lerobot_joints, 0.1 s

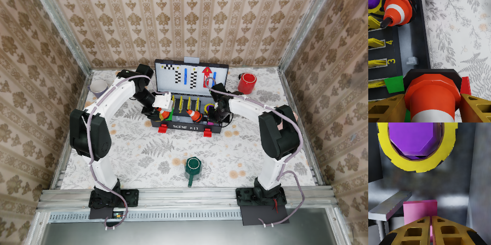R joints 22 105 70 -39 -4 33, 349 -134 48, 21 16 -96, -12 -97 -19, 0. L joints -23 106 92 -67 29 84, 329 102 155, -4 -50 -87, -96 25 -10, 45. Camera -159 8 901, 51 0 -86, -1 -100 -1
{"right_j1.pos": 22.1, "right_j2.pos": 105.3, "right_j3.pos": 70.1, "right_j4.pos": -39.1, "right_j5.pos": -3.8, "right_j6.pos": 32.9, "right_grip.pos": 0, "left_j1.pos": -23.0, "left_j2.pos": 105.6, "left_j3.pos": 92.3, "left_j4.pos": -67.3, "left_j5.pos": 28.7, "left_j6.pos": 83.8, "left_grip.pos": 49}

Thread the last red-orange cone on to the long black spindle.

{"right_j1.pos": 22.0, "right_j2.pos": 105.8, "right_j3.pos": 69.4, "right_j4.pos": -37.4, "right_j5.pos": -4.4, "right_j6.pos": 32.5, "right_grip.pos": 1, "left_j1.pos": -23.1, "left_j2.pos": 111.3, "left_j3.pos": 101.5, "left_j4.pos": -68.6, "left_j5.pos": 37.8, "left_j6.pos": 85.7, "left_grip.pos": 37}
